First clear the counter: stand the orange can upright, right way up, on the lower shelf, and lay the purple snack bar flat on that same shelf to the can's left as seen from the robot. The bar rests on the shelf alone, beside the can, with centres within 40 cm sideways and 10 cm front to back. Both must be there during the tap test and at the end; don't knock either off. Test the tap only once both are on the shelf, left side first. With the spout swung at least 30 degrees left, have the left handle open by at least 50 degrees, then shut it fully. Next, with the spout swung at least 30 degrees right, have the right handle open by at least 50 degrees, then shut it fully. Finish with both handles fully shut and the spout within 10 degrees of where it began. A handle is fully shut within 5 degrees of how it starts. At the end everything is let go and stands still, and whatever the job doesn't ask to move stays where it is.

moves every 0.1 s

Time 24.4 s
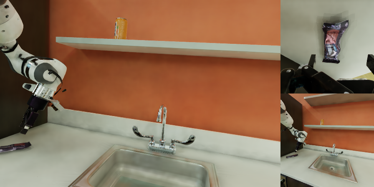C508 R373582443463589473557499418084e393465356

R499498499
R500498499
R500498499
R500498499
R494507497501501500500
R488516495500502500500
R484526493500503500500
R482534494501504500500
R488530498502505499500
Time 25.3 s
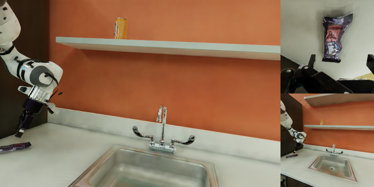C508 R369586440463589472559499419084e392465356

R489531500502505500500
R490528501502506500500
R489527502502506500500
R491523503502505500500
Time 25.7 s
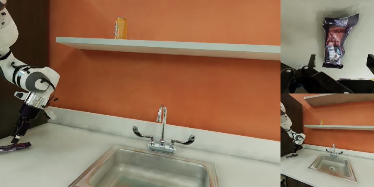C508 R366592438463589472558499419084e391467357

R492521503502505500500
R494520503502505500500
R494519503502505500500
R494519503502505500500
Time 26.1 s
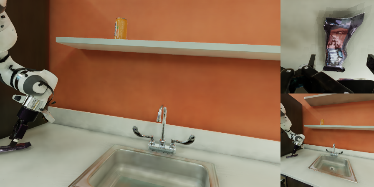C508 R365595437463589472558498419084e390468358

R494519503502505500500
R494519503502505500500
R495519504502505500500
R496516504502504500500
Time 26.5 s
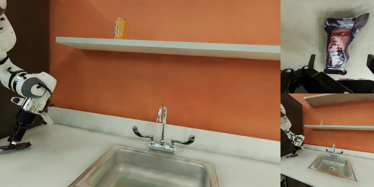C508 R364597437463589472558498418084e390469358

R498514505502504500500
R498511506502504500500
R499510506502504500500
R498510506502504500500
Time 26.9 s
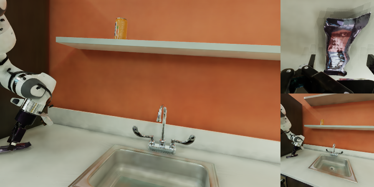C508 R363598437463589472558498418084e389469358

R498510506502504500500
R499509505502504500500
R499507503501503500500
R499504501
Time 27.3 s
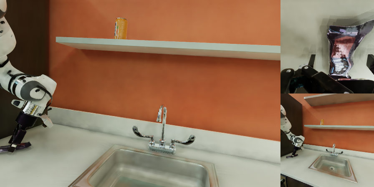C508 R363600438462589475555500416084e389470359

hold
hold
R499498500
R499498499
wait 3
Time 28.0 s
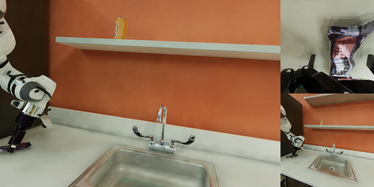C508 R363601438462589475555500416084e389471359

R501498500
R501498500
R501498500
R506498504
R510498508
R514499512
R516499515
R512500512500499500460
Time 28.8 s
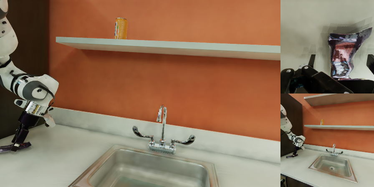C508 R366600441462589477553501415083e390471359

R509502508499498500460
R505503504498497500460
R503504502498497500460
R502504502498497500460
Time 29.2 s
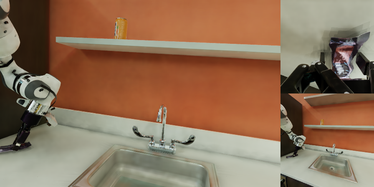C508 R367599442461590478552501415050e391471360

R503505501498497500460
R503504501498497500460
R503504501498498500460
R503505500499498500460
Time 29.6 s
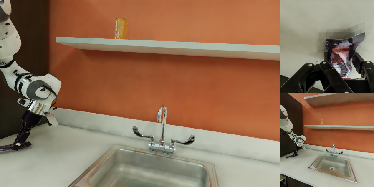C508 R367599442461589476554500416042e391472361

R502505500500499500460
R502505499
R502505499
R502505499
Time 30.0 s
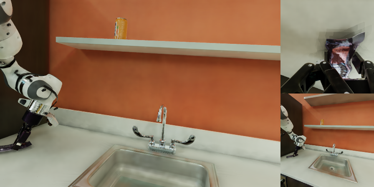C508 R367599443461589475554500416042e391472361

R501505499
R502486499
R502468499
R506445499500506499490
R507423499500512501490
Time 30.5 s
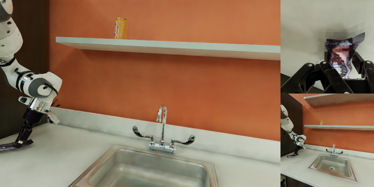C508 R369595444463590476554500416042e392470360

R505430497500512502490
R510429492499517502490
R514433488499522502490
R517433487498526502490
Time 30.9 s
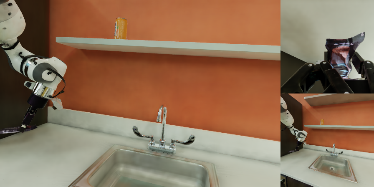C508 R373578447459590483541501409042e397460354

R518430487499529503490
R518428488500530503490
R517428489501531504490
R517429489502531504490
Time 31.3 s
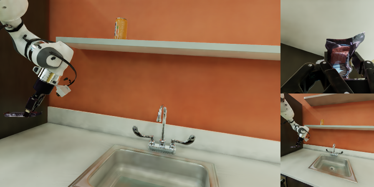C508 R380560448455589493516501401042e402450344

R516431489502531504490
R517432488501531504490
R517434487501531503490
R517435487501531503490
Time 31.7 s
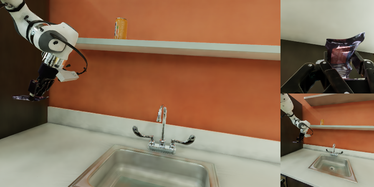C508 R386542449454589508488502401042e407442332

R516435487501531503490
R516436487501531504490
R516436487501530504490
R516437487501530505490
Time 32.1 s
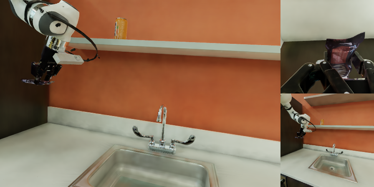C508 R393524450458588521460504408042e413436321

R516438487501530505490
R516439487501530505490
R517440488501530505490
R516441489502530505490
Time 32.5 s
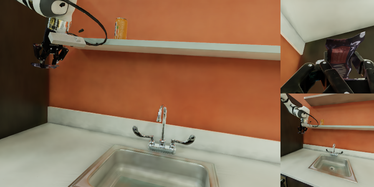C508 R400507450466588533436504423042e417433310

R516442490502530505490
R516442490502530505490
R516442491502530506490
R517441493502529506490
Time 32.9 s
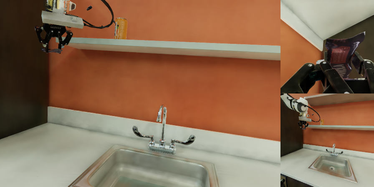C508 R406490449475587543417504444042e420432302

R518440495502529505490
R518440495501529505490
R518441494500529505490
R517445493500527505490
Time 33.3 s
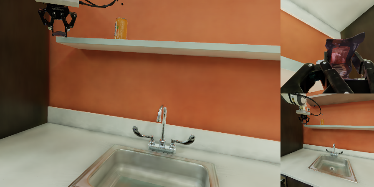C508 R413472450487585551405504469042e421432298

R516449493500525505490
R510466493499518505490
R504481492499511504490
R500493492498506503490
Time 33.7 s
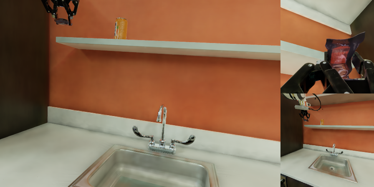C508 R417462450494584554401503485042e420432297

R498498493498504503490
R497499493498503503490
R497498494499502503490
R497498494
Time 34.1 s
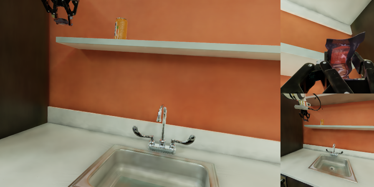C508 R417462450495584553401502487042e420432297

R498498495
R498498495
R498499496
R498499497
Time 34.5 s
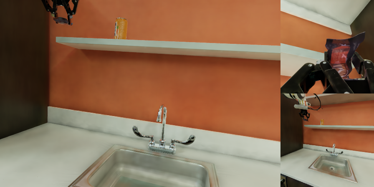C508 R417462449494585553401501488042e420432297

R498501498
R497502499
R497502499
R497502499
R498502499
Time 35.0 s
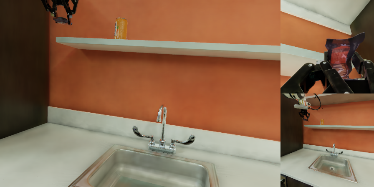C508 R417462449494585553401501488042e420432296

R498501500
hold
hold
hold
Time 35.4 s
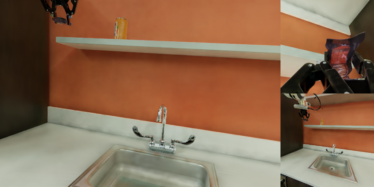C508 R416462448493585553401500488042e420432296

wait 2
R505501513
R510502524
R514502537
R517502547
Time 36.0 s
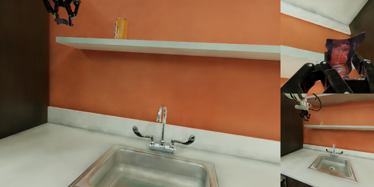C508 R418463451492585552401498488042e420432299

R517501554
R517500557501499497490
R518500558501499497490
R518499557500499497490
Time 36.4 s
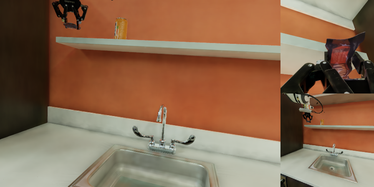C508 R422464463492584553401497489042e418434311

R520500556500499497490
R521501554499499497490
R521501553499499497490
R521501552499498496490
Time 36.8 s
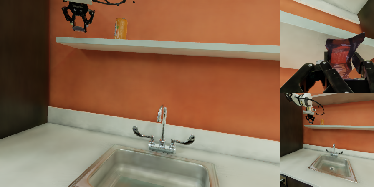C508 R426464476492584554401497489042e416438325

R517501541499498496490
R515503538499498497490
R514505534499498497490
R514506532499498498490
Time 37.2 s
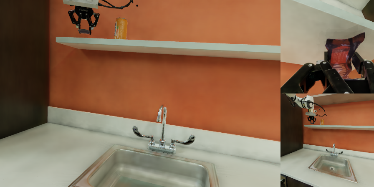C508 R430465485493584554401498489042e415442335

R512505525499498498490
R510508519499499498490
R507510514
R506511511
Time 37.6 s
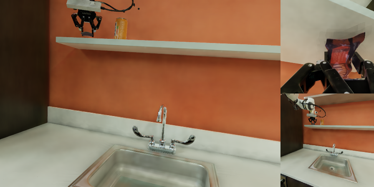C508 R431468489493584553401499489042e416446340

R506511509
R506511509
R506511509
R506512509
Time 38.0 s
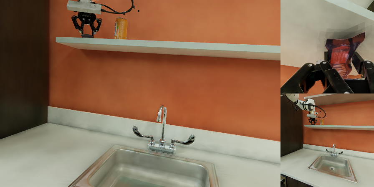C508 R431470489493585552401499489042e415446341

R506510509
R506508509
R506506508
R506504508
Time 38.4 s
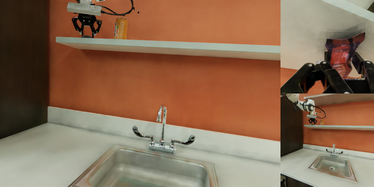C508 R431471490494585552401499489042e415446341

R506504508
R505503507
R503502505
R501501503
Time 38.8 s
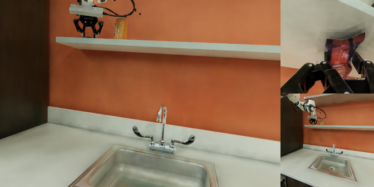C508 R433472491493584553401500488042e416447342

hold
hold
hold
R500501501499500499528
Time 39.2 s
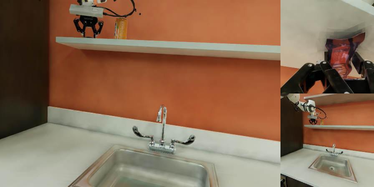C508 R433472492493584553401500488042e416447342

R500501500499500500528
R500501500499500500528
R501500499499500500521
R500499498499500500513
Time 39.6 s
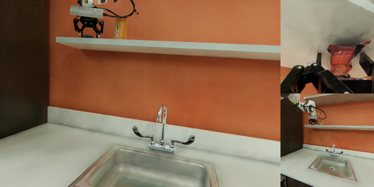C508 R433473492494584553401500488067e416448343

R500498497
R499497497
R500498497
R500499497
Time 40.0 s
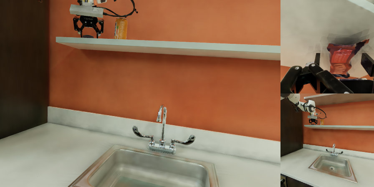C508 R433472492494585553401500488069e416448343

hold
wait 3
R501492488
R503484477
R505479464
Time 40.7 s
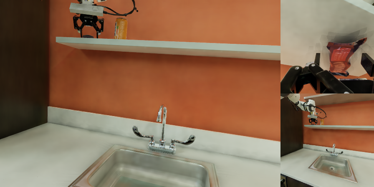C508 R433470490493584553401500488069e416446341

R506477453
R507484445
R505491441
R503500439
